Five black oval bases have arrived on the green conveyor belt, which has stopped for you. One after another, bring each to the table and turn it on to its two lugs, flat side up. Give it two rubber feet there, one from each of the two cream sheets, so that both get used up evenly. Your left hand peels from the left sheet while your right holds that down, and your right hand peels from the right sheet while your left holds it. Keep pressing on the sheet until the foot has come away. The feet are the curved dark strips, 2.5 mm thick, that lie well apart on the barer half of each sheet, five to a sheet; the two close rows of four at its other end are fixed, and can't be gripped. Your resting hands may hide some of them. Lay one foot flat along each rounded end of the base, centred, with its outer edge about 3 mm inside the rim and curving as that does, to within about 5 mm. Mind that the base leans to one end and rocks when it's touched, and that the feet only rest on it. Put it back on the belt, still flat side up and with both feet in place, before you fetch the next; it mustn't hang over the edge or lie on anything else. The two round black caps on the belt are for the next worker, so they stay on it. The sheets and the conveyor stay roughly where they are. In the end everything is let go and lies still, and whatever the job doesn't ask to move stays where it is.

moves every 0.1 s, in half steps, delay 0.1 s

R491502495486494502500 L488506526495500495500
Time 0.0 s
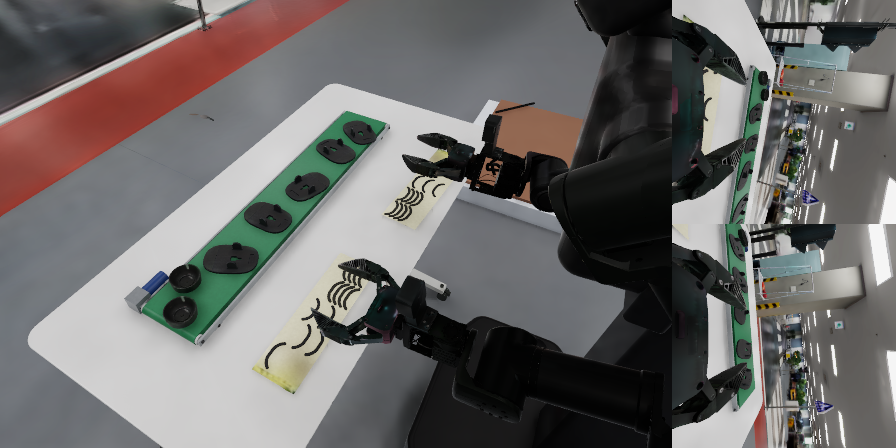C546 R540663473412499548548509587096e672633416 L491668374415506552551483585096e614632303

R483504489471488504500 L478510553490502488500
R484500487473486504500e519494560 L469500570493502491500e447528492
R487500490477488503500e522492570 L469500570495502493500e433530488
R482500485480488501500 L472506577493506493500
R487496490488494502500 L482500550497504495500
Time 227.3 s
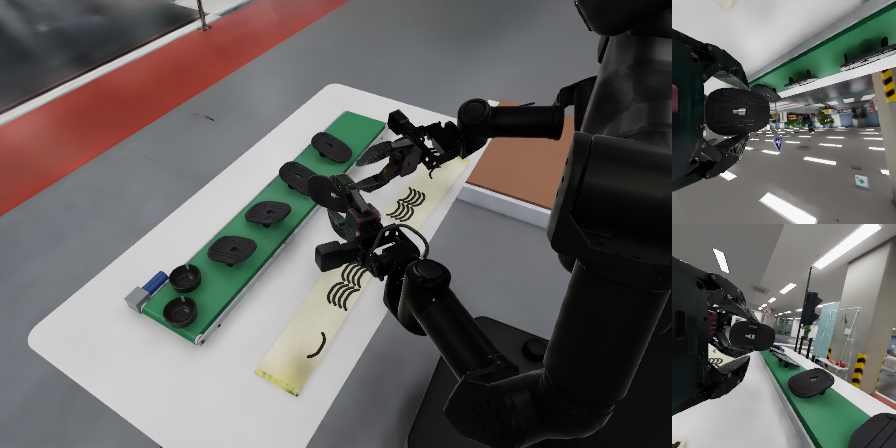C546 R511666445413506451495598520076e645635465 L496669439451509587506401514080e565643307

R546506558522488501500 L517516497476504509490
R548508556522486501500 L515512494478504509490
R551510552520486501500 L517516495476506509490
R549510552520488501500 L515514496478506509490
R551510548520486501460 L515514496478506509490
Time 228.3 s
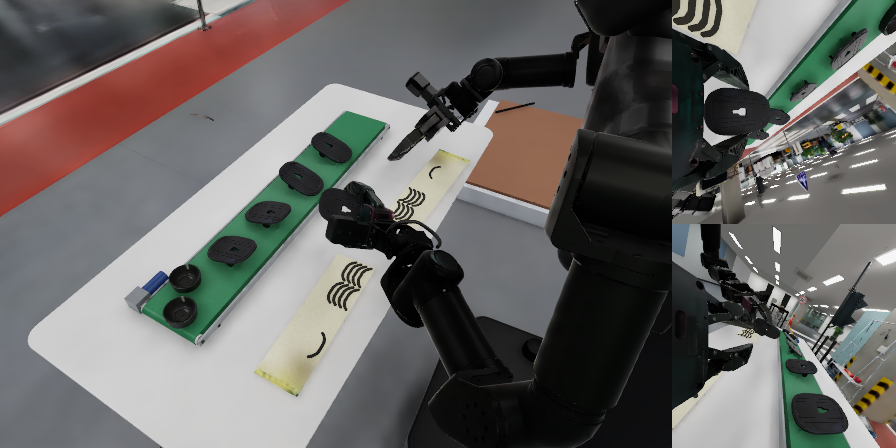C546 R537670469428523435481584551027e652616484 L503679436453539579524419554080e559641303

R554514547520486501500 L514516500478506509490
R556516547520486501500 L510518498476506509490
R554514547520486501500 L512518498478506509490
R556514545520486501500 L510518500478506509490e494502513
R557514547520486501500 L512522500476506509490e495504517
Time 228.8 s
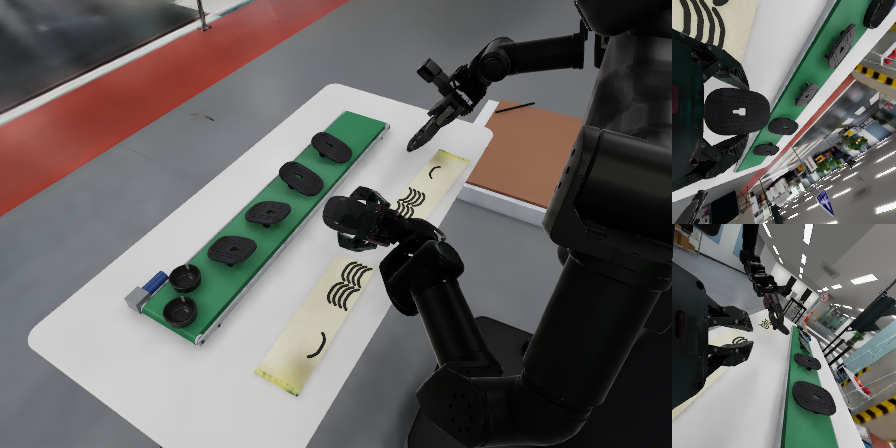C546 R549673479435533431472574561020e654608488 L505683434453550572532433567080e555641304

R556514547520488501500 L510516502478504509490
R556514547522486501500 L508516501476504510490
R557516547524484502500 L510520502472506510490
R543512537518488501500 L507512505479506507490
R540516530520486499500 L505512505476506509490
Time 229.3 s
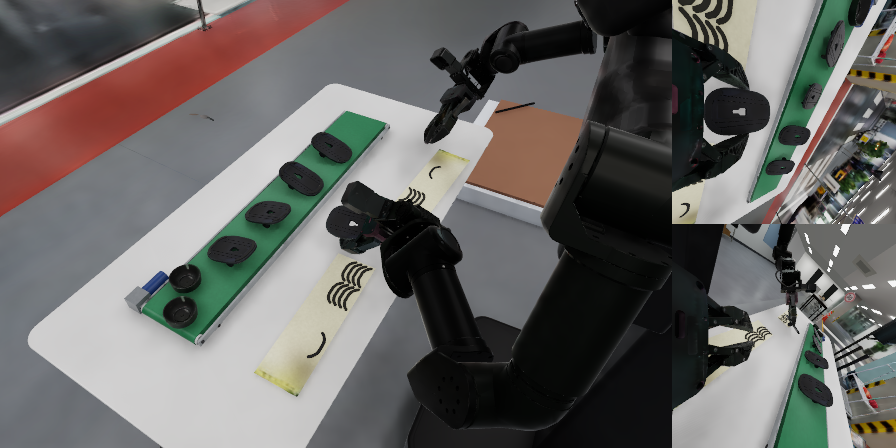C546 R564676491445546430461560570020e657601491 L507690433451563560541456580080e552641310

R543520533526480502500 L504518501468506511490
R538524532528478502500 L505514505466508513490
R529528525528478502500 L503510507465508515490
R518524515530478503500 L503510507466508513490
R512522512530480503500 L503510507466508513490
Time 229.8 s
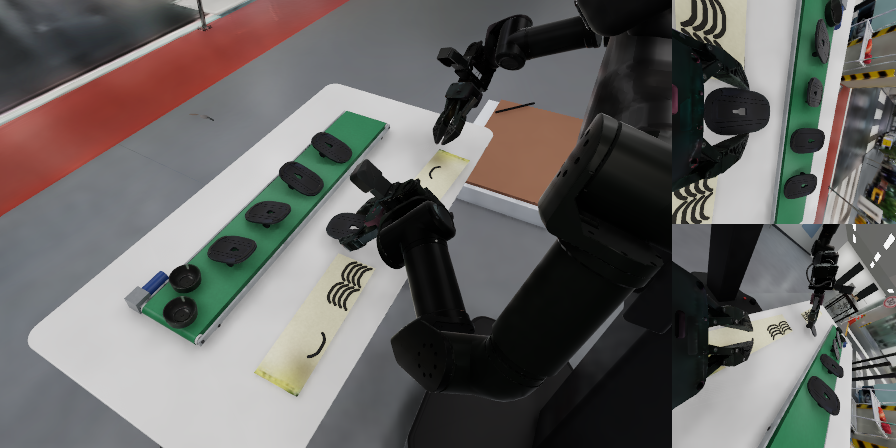C546 R572682497455559433448544573020e657598492 L507694433446572543548484586080e547641320

R509518505528478504500 L501512506481506507490
R508518501528476504500 L505512507
R504518501530476503500 L504516501
R502518498530478503500 L504516501
R503508496516486502500 L504512501
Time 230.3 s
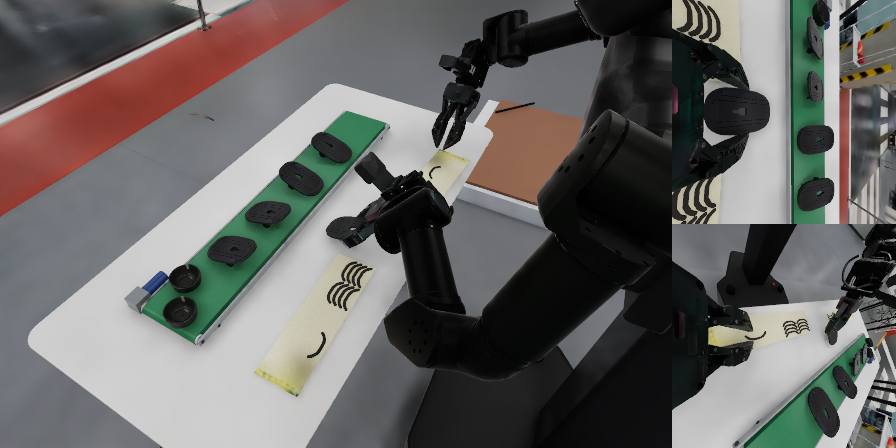C546 R574687500466577446431519570020e658594493 L507697433443575534552500586080e545641327

R505508497514486500500e504496499 L506512501
R504514501522484501500 L508512503
R496508497516488502500 L508512501
R502510498516486500500 L508506501502500498517
R500512500522482503500 L506504501502500500517
